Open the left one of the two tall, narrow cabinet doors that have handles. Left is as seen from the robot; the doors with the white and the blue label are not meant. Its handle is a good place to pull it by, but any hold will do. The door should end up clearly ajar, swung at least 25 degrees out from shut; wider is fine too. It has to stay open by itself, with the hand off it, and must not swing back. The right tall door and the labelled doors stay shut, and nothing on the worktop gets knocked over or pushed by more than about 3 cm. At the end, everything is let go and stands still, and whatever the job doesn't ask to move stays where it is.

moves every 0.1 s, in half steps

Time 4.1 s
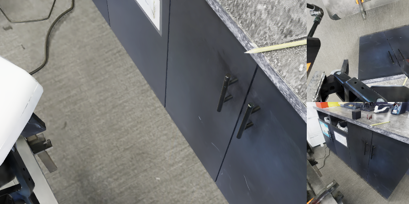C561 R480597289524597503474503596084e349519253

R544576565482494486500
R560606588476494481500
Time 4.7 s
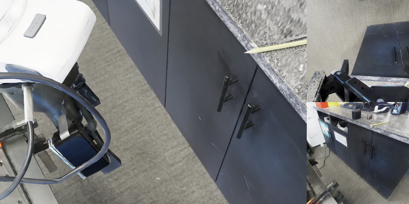C561 R491621310538592490468523592084e373509269

R591634610490492492500
R595630618497492495500
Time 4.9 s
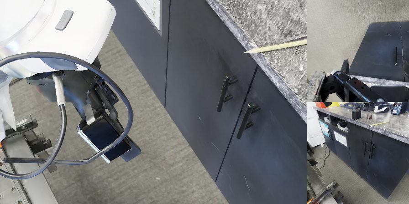C561 R496631317542590486466529590084e387507276

R597630623503490497500
R598632629508490498500
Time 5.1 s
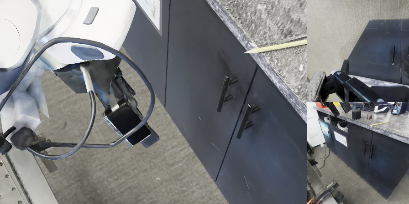C561 R502640325544589487464531588084e404509278

R596636630513490501500
R596638628513492503500
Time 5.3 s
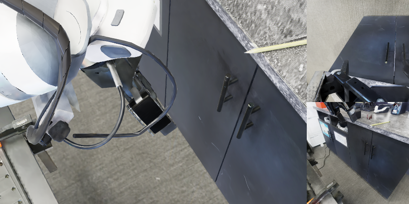C561 R508650333544589491461528588084e420514278

R594638630514492505500
R592638631516492504500
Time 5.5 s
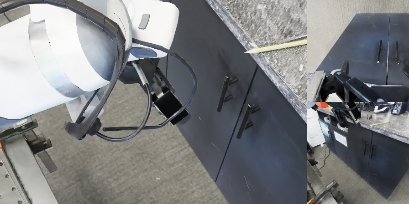C561 R513660342542591496458523588084e435521279

R592638629519492503500
R591638627522492505500
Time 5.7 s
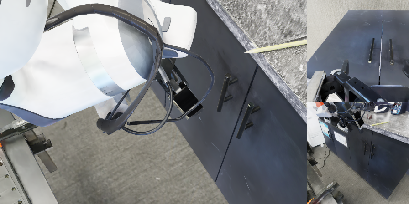C561 R519670351541591501455519587084e446531282

R585628618526492505500
R579618612529492507500
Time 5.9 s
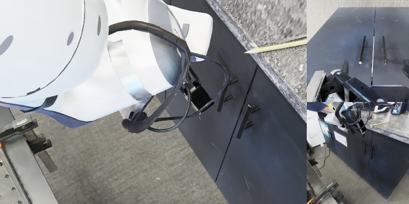C561 R523679359538592507453512588084e454541284

R568594592526492504500
R558574578521492503500
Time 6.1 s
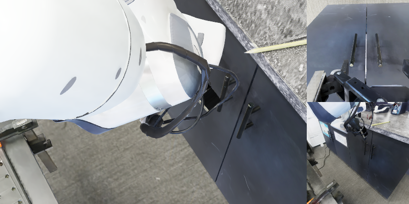C561 R527687365536592514453505588084e460550285

R544548559515492500500
R535530547512494499500
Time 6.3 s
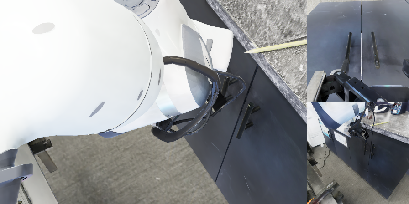C561 R530691368534592517452501588084e463556286

R525512533508496498500
R516502523503496497500
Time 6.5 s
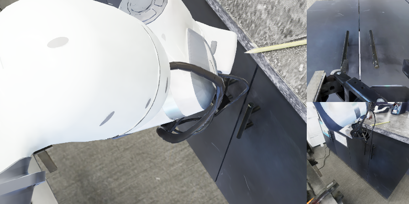C561 R531693370534592519452500588084e464559286

R512496515
R507494513
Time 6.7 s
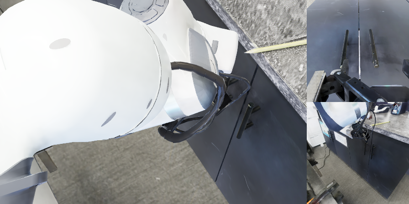C561 R532693370534592519452500587084e464559286

R507494511
R507496511
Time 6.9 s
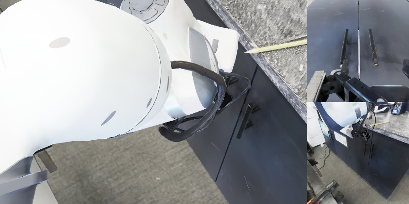C561 R532692370535592519451500587084e464559287

R504496509
R504498507
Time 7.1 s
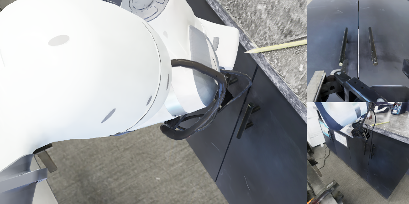C561 R533692371535592520450500587084e464559287

hold
hold
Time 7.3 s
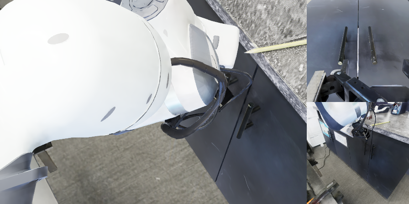C561 R533692372535591520450500587084e464559287

hold
hold
hold
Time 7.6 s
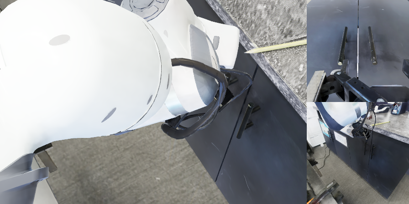C561 R533692372535592520450500587084e464560287

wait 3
R513524511503500495492
R528546521504500493492
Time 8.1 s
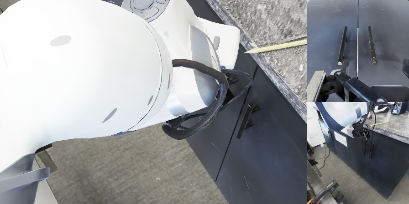C561 R533693372536591520449501586081e465561288

R540566533506500490492
R541576539508502490477
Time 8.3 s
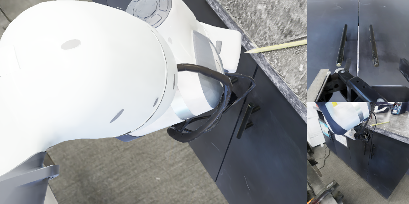C561 R536697373537590521448501586076e465565290

R540572541508504490478
R539560537508504492479
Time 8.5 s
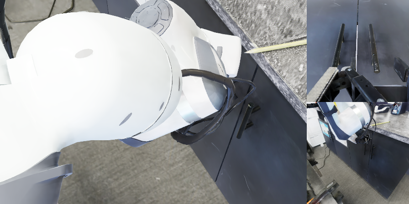C561 R538703376539589522448501586058e466572292

R535546532508504492493
R532532527508504492500
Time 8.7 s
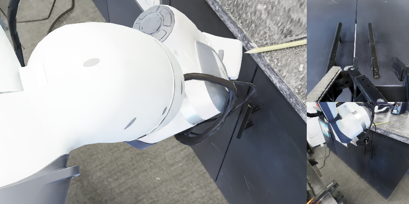C561 R540707378540588524448501585055e467577294

R528524520506504492500
R520512513505504495500
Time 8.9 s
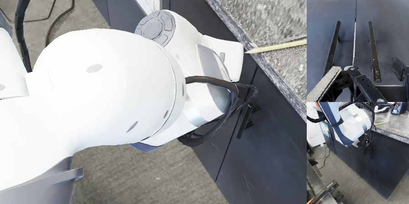C561 R541709379541588524448501585055e467580295

R518510512503504497481
R515508510503504497481
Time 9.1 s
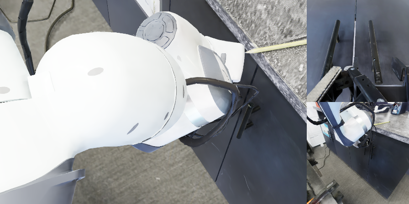C561 R542710379542587525448501586047e467582295

R515510510503504497481
R513510511
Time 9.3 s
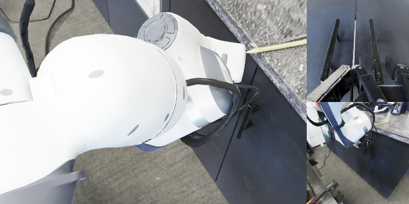C561 R543711380542587525449500586036e467583296

R508506508502504499485
R506502507502502499485
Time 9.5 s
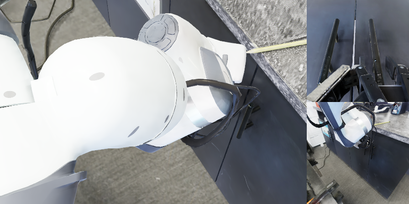C561 R544712380543587525449500586029e467584296

R503496505502502499479
R501494504502502499492
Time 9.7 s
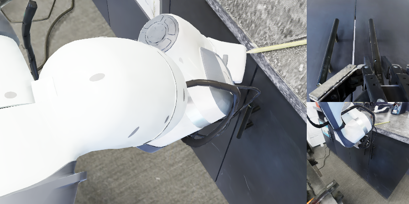C561 R544712380543587525449500586018e467584296

R501494502502502499489
R501494502500502500494
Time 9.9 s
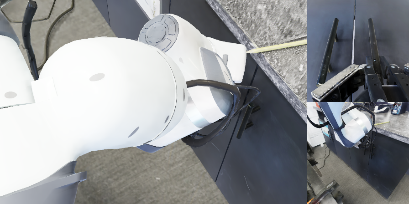C561 R544712381543587526449500586014e467584296

R500492500500502500486
R499492498500504500488
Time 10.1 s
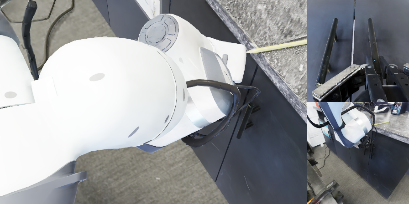C561 R544712381542587526449500586013e467584296

R499492498500504500488
R499492498500504500488
R499492498
R499492498
R499492498
R499492498
R499492498
R499492498
R488496495500506500490
R477500492500510500490
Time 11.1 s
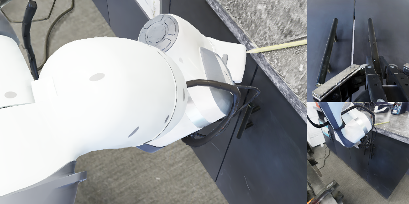C561 R544712381543587526449500586013e467584296

R452500482500520500490
R425500474500528500490
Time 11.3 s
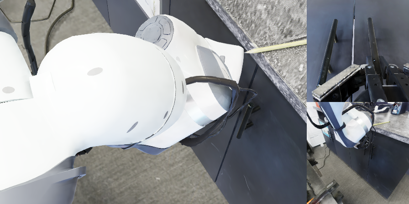C561 R543712380545586525453499588013e466583297

R397500469499534502490
R375500467495538505490
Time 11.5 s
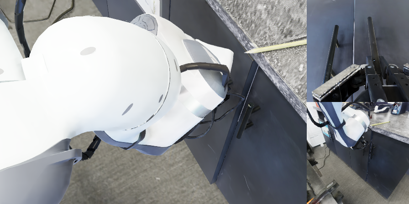C561 R539712379548585522461499592013e465579299

R378500470495532505490
R370500478495532505490
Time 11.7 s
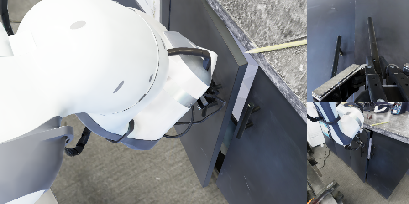C561 R533712377549586516470499595013e464574300

R366500486497532505490
R378500491497526505490
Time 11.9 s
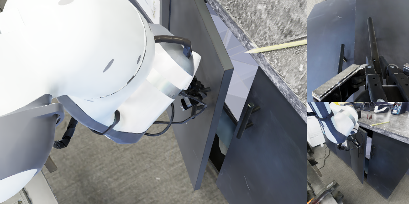C561 R527712375550586511478500598013e462570302

R376500500499526504490
R381500504499524504490
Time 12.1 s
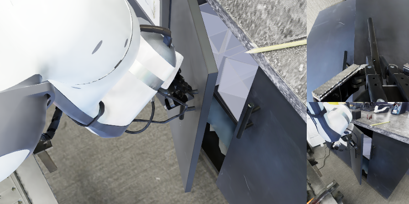C561 R520712375551586508485500599013e461567304

R393498510499524504490
R402500513499520504490
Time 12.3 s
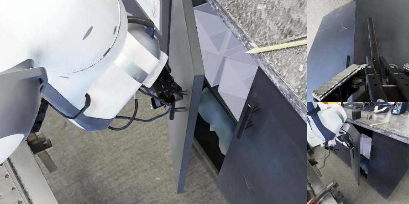C561 R515712375551586504492500600013e459566305

R411500515501518504490
R420500517501514504490
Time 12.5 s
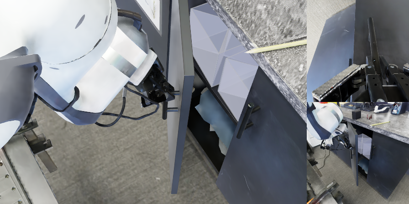C561 R511712375552586502496500600013e458564307

R428500517501512504490
R436500517501508504490
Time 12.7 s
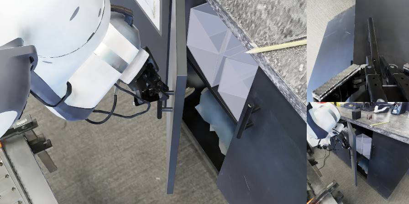C561 R509712375552586500500500600013e457564308

R441500518502508506490
R443500519502508506490
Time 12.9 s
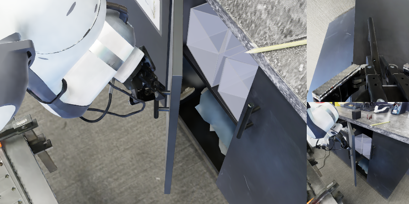C561 R507712375552586499502500600013e457563308

R445500519502508506490
R445500521501508504490
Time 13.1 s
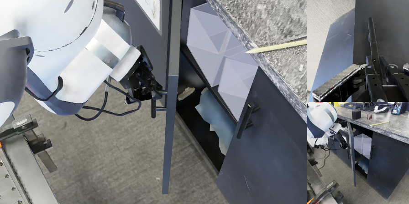C561 R505712375551586498504500600013e457563309

R449500520501506504490
R455500518
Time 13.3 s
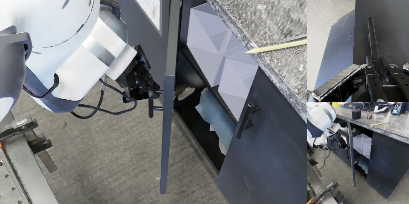C561 R504712376551586497505500600013e456563309

R461500518
R465500517
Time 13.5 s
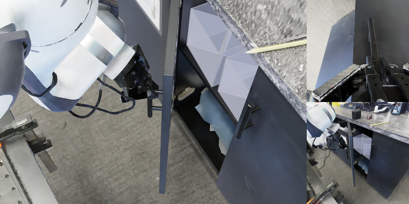C561 R504712376551586497506500600013e456563309

R467500517
R467500517
R467500517
R467500517
R467500517
R484500508501500502525
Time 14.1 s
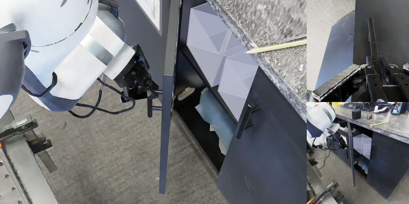C561 R504712376551586497506500600013e456563309

R500500500500500500525
R492482502501500502540
